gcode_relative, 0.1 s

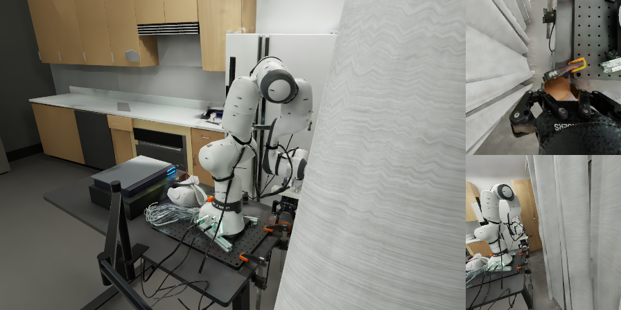R 188 157 5, 1 -36 -93, -100 -3 0, 67. Camera 557 -842 750, -50 78 -37, 84 54 0

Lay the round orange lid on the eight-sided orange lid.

G91 G1 X0.4 Y0.2 Z0.0 A0.0 B0.0 C0.0 S26.8
